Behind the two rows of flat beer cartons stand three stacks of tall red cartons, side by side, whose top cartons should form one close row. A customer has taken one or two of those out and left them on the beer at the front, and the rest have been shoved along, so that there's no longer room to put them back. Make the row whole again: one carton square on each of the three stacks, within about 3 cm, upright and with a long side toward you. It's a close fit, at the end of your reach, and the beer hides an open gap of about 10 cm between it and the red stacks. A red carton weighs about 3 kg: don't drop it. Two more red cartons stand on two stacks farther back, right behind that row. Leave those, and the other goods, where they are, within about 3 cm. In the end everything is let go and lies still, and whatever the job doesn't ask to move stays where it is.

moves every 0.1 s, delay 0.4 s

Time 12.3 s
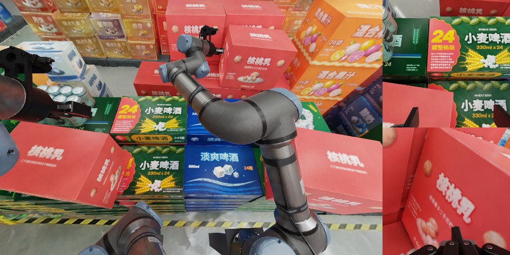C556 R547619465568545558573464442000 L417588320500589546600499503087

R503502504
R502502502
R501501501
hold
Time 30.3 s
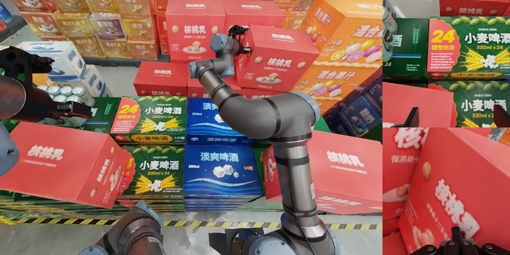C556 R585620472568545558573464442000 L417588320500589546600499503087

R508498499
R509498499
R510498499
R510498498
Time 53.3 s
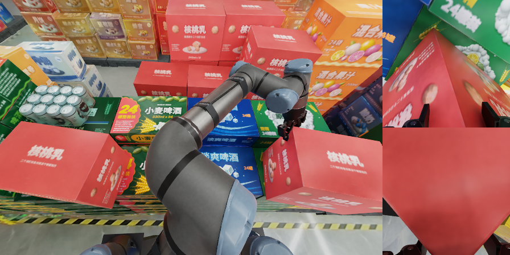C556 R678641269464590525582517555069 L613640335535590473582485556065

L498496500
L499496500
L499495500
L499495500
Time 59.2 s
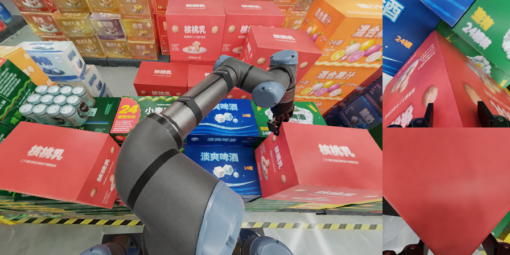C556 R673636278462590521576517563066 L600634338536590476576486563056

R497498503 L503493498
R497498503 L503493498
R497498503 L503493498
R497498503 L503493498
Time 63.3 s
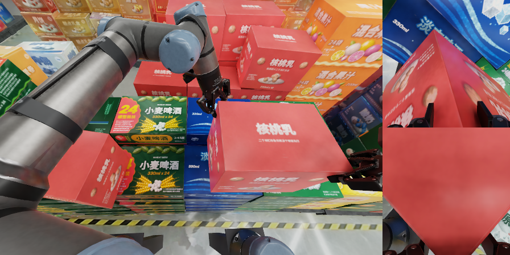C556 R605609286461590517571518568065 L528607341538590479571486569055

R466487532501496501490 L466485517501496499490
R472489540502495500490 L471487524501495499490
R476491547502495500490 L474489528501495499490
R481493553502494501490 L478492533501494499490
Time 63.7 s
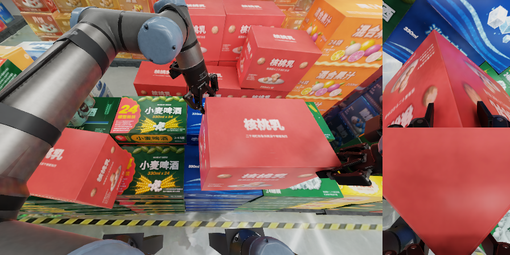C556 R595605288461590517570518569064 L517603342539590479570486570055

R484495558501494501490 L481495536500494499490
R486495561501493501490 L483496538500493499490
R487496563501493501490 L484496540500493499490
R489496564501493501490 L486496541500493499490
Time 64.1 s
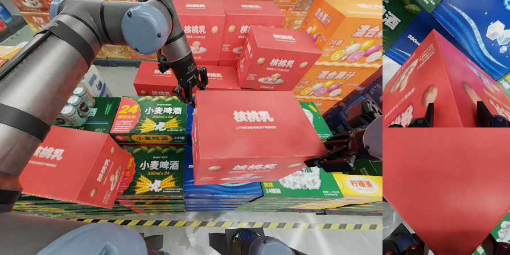C556 R589603296460590515568518572064 L509600347540590481568485572055

R491496565502493501490 L487497541500493499490
R492497566502493501490 L489497542501493499490
R494497567502492501490 L491497542501493499490
R496497567502492501490 L493497542501493499490
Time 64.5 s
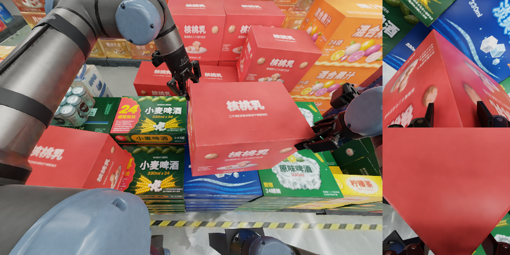C556 R586603310459590513564518575064 L504600356540590483564486576055

R498497568502492501490 L495497543501492499490
R499497569501492501490 L497497543500492499490
R500498569501492501490 L498497543500492499490
R500498569501492501490 L499498543500492499490
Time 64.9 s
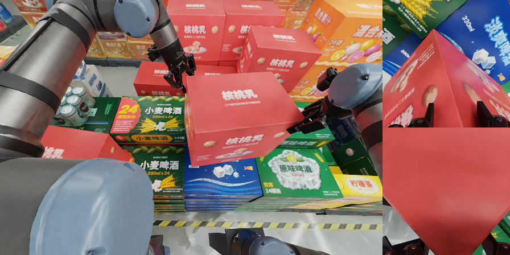C556 R585603325459590510559518579064 L500600366541590486559486579054

R500498569501492501490 L499498543500492499490
R500498569501492501490 L500498543501492499490
R500498569501492501490 L500498543501492499490
R500498569501491501490 L500497543501492499490
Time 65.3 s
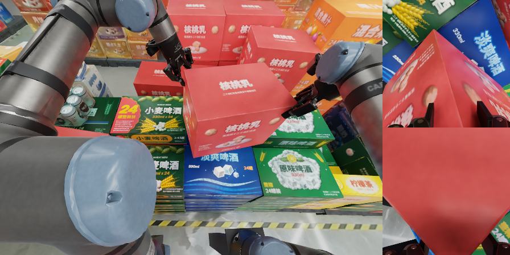C556 R586603341458590508554518582064 L498600377542590488554485583054

R500498569501491501490 L500497543501492499490
R499498567501492501490 L501497542501493499490
R499498565501492501490 L501497541501493499490
R499498559501493501490 L502497537501493499490
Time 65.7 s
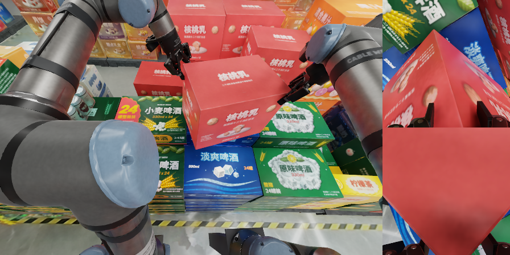C556 R587603357457590505549518585064 L497600387543590491548486586054

R498498554501493501490 L502497533501494499490
R498498546501494501490 L502497528500495499490
R497498540501495500490 L502497525500495499490
R497498529501496500490 L503496517500497498490
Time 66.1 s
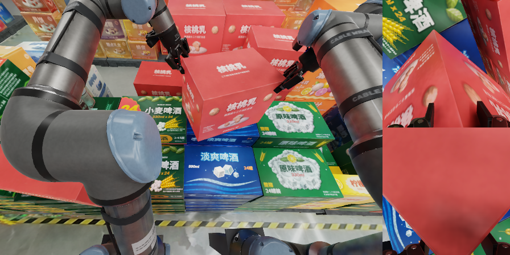C556 R588603373457590502543518589064 L496601397543590494543485589054

R496498519 L503496511
R496498511 L504496506
R496497506 L504496503
R496497504 L504496502
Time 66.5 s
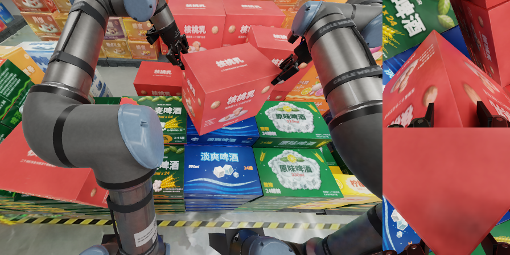C556 R589603384457590500539518590064 L496601404543590496539486591054

R496497502 L504496501
R495497502 L504496501
R495497502 L504496500
R495497502 L504496500
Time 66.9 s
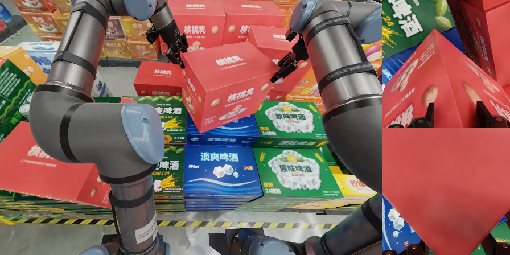C556 R589603387457590500537518591064 L496601406544590496537486592054

R495497502 L504496500
R495497502 L504496500
R495497501 L504496500
R496497501 L504496500
R496497501 L504496500
R496498504 L504497502
R496499506 L504498504
R496500510 L504499507
R496501513 L504500510501499499490
R496502516 L504501512
R496503519 L504502514
R496504519501499501490 L504503515
R496505520 L504503515
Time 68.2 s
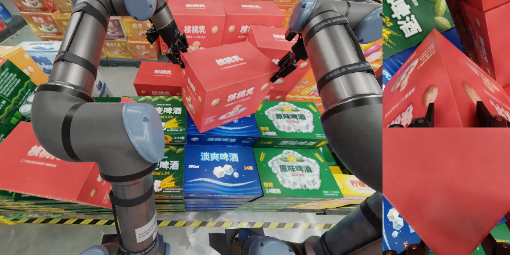C556 R589604388457590500537518591064 L496601407544590496537486592054

R496505518 L504503514
R496504516 L504503512501499500490
R496504513 L504503510
R496503510 L504503508
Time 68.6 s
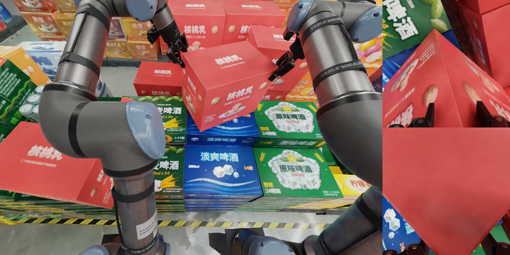C556 R589605392457590500537518591063 L496603410544590497536486592054

R495503508 L504502505
R495502506 L504502503
R495502504 L504502502
R495502503 L504502501
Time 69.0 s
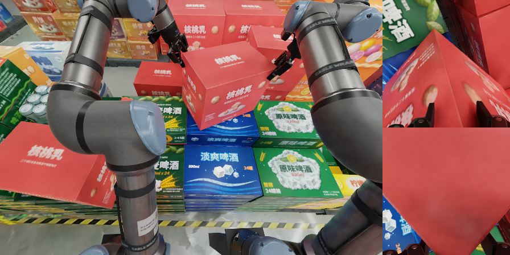C556 R589607396457590500537518591063 L496604413544590497536486592053

R495502502 L504502500
R495502502 L504501500
R495502502 L504500500
R495501502 L504499499
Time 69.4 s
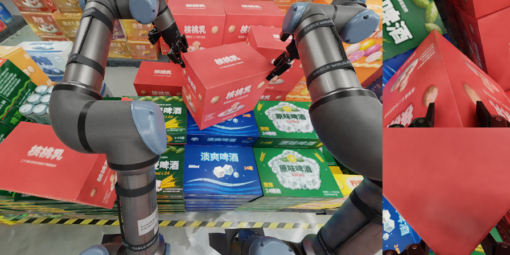C556 R589608397457590500537518591063 L496606414544590497535486592053

R495501502 L504499499
R495500501 L504499499
R494500501 L504499499
R494499501 L504499499
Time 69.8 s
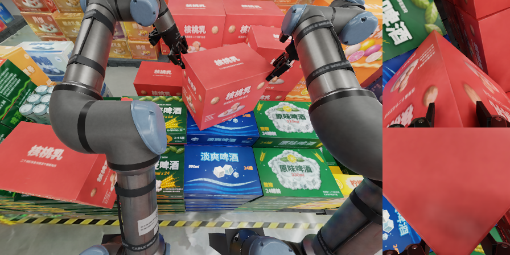C556 R589609397457590500537518591063 L496607415544590497535486592053

R494498501 L503499499
R493498501 L503499499
R493498501 L503499499
R493498501 L503499499
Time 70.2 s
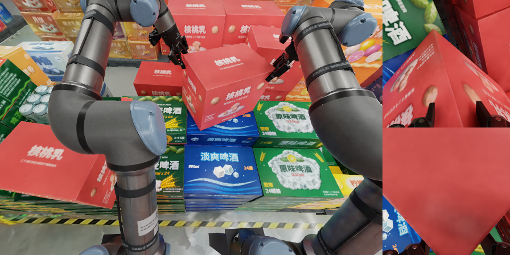C556 R590610397457590500537517591063 L496607415544590498535485592052

R493498501 L503499499
R493497502 L503499499
R493497502 L503499499
R493497502 L503499499
R493497502 L503499499
R493497501 L503499499
R493497501 L503499499
R496499501500499501525 L500497501500500499535
R500500500500499501525 L497496503500500499535
R500500500500499501525 L497496503500500499535
R500500501501499501525 L497496503500500499536
R505499496501499501521 L496490503501500500537
R511499490500500500505 L495485504500500500521
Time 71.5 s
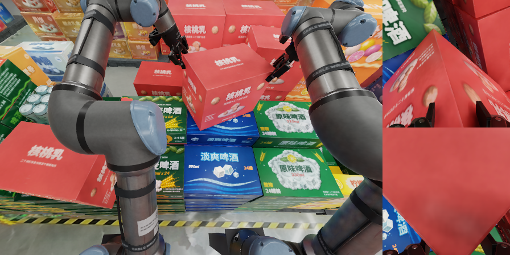C556 R590610397457590500537518591063 L496607415544590498535485592052

R519497482 L494475501501500500507
R524495476500501500500 L493468498
R527494472500504501500 L492465486
R527495470499507502500 L492464475
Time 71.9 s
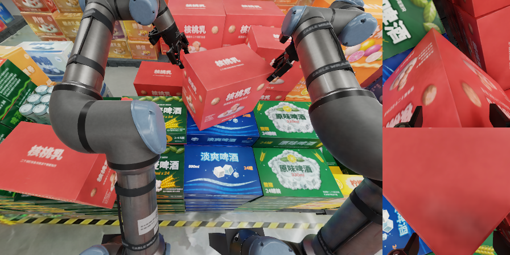C556 R590610397456590500535518592088 L496606415545589498535485592084

R523497472498513503500 L491469456500501500500
R518499476497517504500 L491472439
R511501481496522506500 L491480423
R506503485495526507500 L491486412
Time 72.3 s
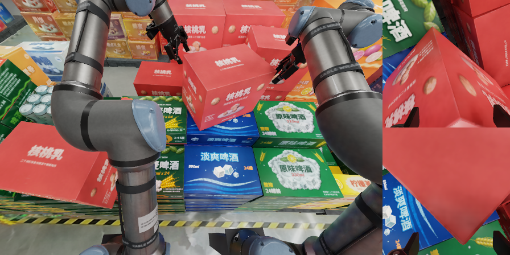C556 R595609392456590500536518591087 L495599414545589498535485592087

R502504488495528508500 L492492407501499501500
R500505490495530508500 L493497406502498501500
R499505491494531508500 L495505412504494503500
R498505491494531508500 L496511419506491504500
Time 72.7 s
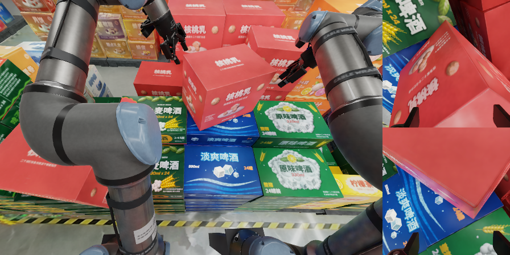C556 R599609386453588503547522585087 L493593401545589497536485592087

R498505491494531508500 L500521429509486506500
R498506491494531508500 L504529437512482508500
R498506491494531509500 L510537441515479510500
R498506491494531509500 L514543442516477511500
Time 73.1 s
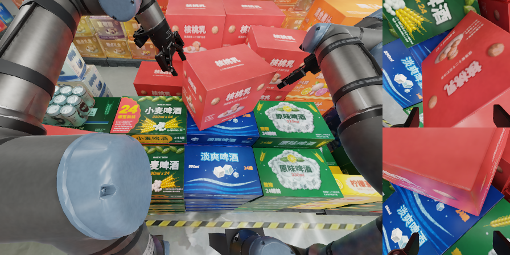C556 R599610384449586511565529571087 L492592379544590499535484592087

R498506491494531509500 L519548441518477512500
R498506491495531509500 L524551439518477512500
R498506491495531508500 L530555441518479512500
R498506491495531508500 L535557443518480512500
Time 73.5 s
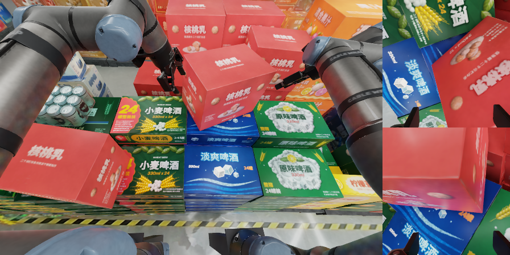C556 R599612382448583520578537550087 L493598364537592512523478595087

R499505491494531508500 L542560451518482512500
R499505491494531509500 L548561459518484511500
R499506491494531509500 L553562473518485510500
R499506491494531509500 L557563486517486510500
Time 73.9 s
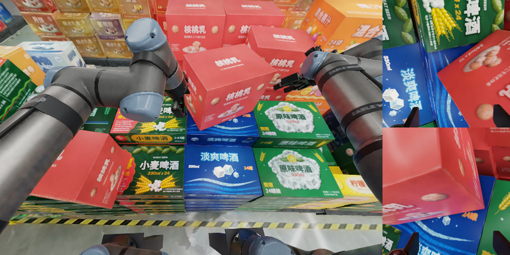C556 R598614380448580530585545527087 L499611349524592531509466594087

R498506491494531508500 L556561501515488508500
R498506491494531508500 L553558513514489507500
R498506491494531508500 L543550523511491505500
R498506491494532508500 L534543530509493504500
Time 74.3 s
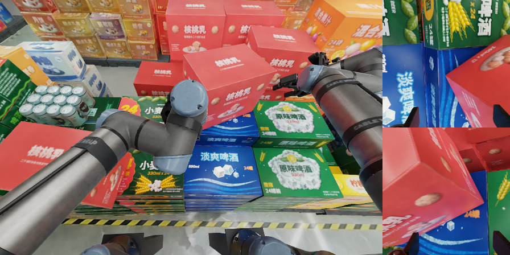C556 R598615378452579539586552502087 L510625340509588546500454589087

R499506491495532508500 L520532533507495503500
R499506491495532508500 L509524533505496502500
R499506491495531509500 L501516529503498501500
R499506491495531509500 L497510526
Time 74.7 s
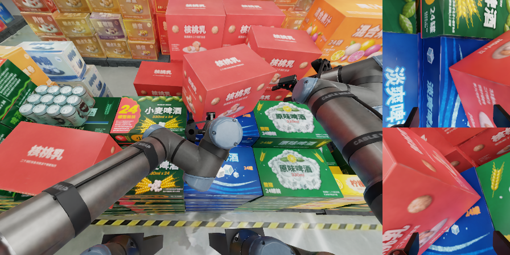C556 R598617376457578546579557477087 L522640341499583556496444583087

R499506491494531509500 L495506519
R498506491494531509500 L496503513
R498506491494531508500 L498501508
R499506491494531508500 L498500504
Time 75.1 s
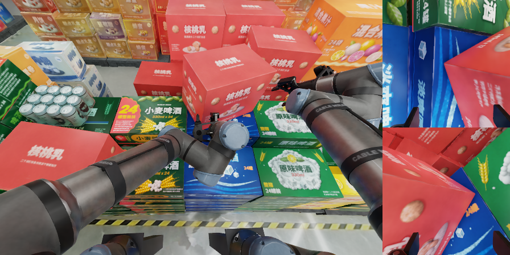C556 R597618374465578553566560455087 L526646349496580559494441580087

R498507493495529508500 L499499503
R497507496495528507500 L499499502
R495507502496523506500
R493507507497520505500
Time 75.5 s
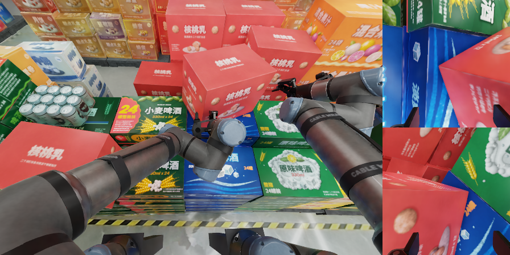C556 R597620372474578556548561437087 L525648352495580560494440580087

R492507514498514504500
R491507518499509502500
R491508520499505501500
R491506520
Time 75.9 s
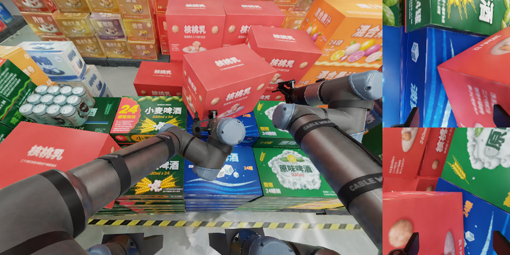C556 R596622371482580558528561426087 L525648353495580560494440580087

R493504515
R496503510
R498501506
R499501503
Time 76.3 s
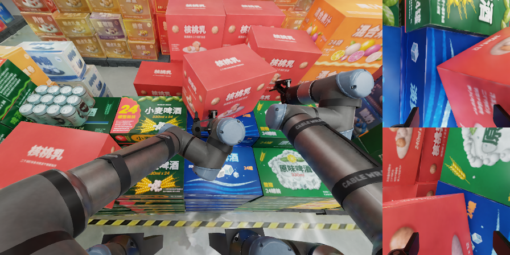C556 R594623374486580558520560422088 L525647353495580560494440580087

hold
hold
hold
hold
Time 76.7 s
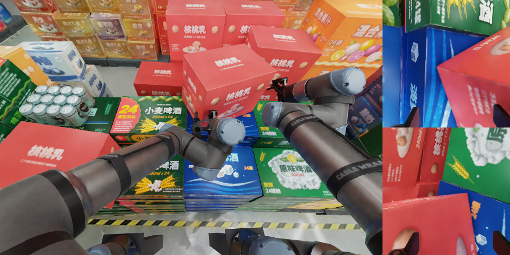C556 R593624377486580558519560422088 L525647353495580560494440580087

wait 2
R500500501 L500500500
R499500502 L500501501
R499500503 L500501502
R498499504 L500502502
R498499505 L500503503
R498499505 L500503503
R498499504 L499503504
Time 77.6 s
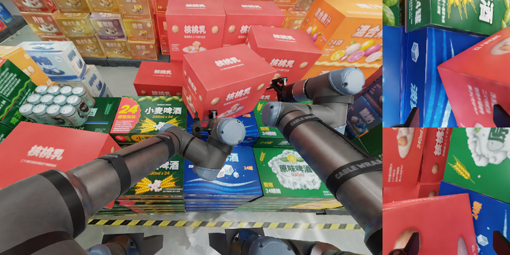C556 R593624378486580558519560422088 L525648353495580560494440580087

R498499504 L499502504
R498499503 L499502504
R499500503 L499501504
R499500502 L499501504
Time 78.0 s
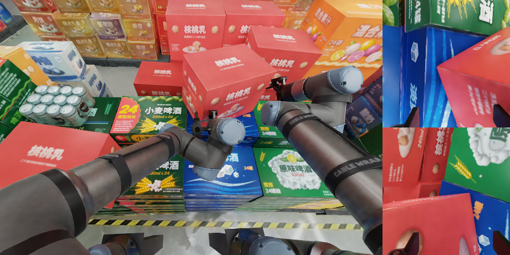C556 R592624379486580558519560422088 L525648353495580560494440580087

R499500502500501500500 L499501504
R498499502 L498501505
R498499502 L498501505
R498499501 L497501507500501500500
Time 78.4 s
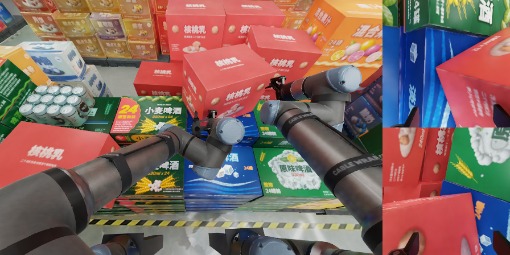C556 R592624379486580558519560422088 L525648354495580560494440580087

R498499501501501500500 L496501507
R497499501 L496501508
R497499501500502500500 L495501508500502500500
R497500501 L495501509
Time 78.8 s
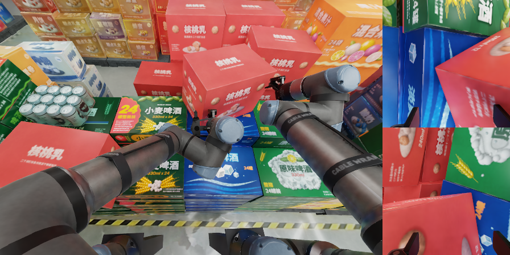C556 R591624380487580558519560422088 L524648355496580560494440580087

R497499501 L495501509
R497499500500502500500 L495502509500502500500
R497499500 L495502509
R500500500500500500500 L500500500500500500500
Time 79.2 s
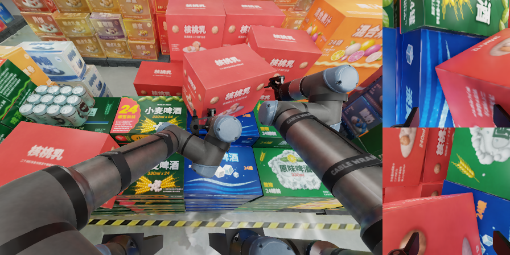C556 R591624380487580559518560422088 L524648356496580560495440580087

R500500500
L503500495
L503500495
L503500495
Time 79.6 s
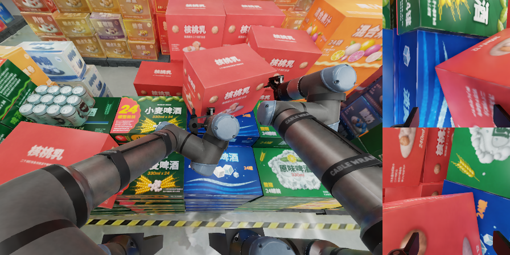C556 R590624381488580559517560422088 L523648357497580560496440580087

L502500497
L501500498
hold
hold
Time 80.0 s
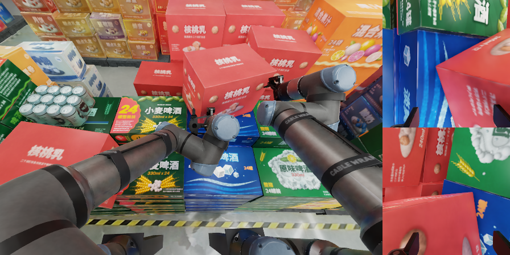C556 R590624381488580559517560422088 L523648357497580560496440580087

hold
hold
L499501502
L499501503
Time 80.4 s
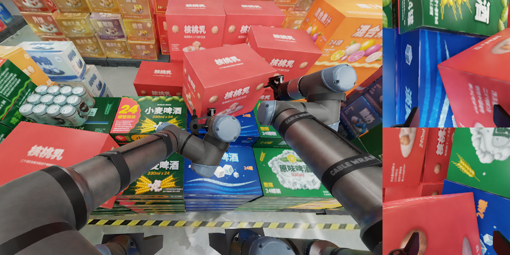C556 R590624381488580559517560422088 L524648356497580560496440580087

R500500499 L498502504
L498502505
R500500499500501500500 L498503506
R500500498 L498503507
L498502506500501500500
R499500499 L498502506
L498501505
R498499501500501500500 L497501505
